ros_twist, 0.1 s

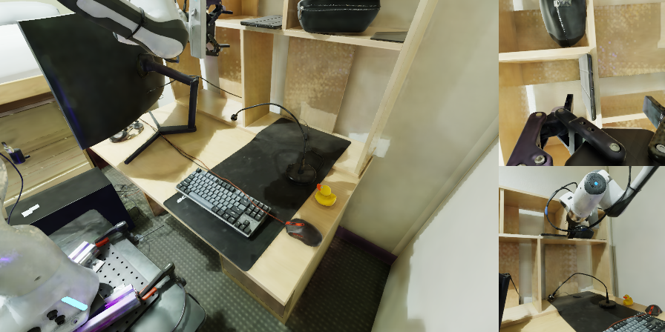R 732 53 503, 96 -26 -13, -11 11 -99, 89. Camera 89 -492 630, 62 46 -64, 59 -81 -1

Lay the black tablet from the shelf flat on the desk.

twist: {linear: {x: 0.052, y: 0.010, z: 0.025}, angular: {x: -0.16, y: -0.15, z: 0.19}}
gripper: {position: 0.089}
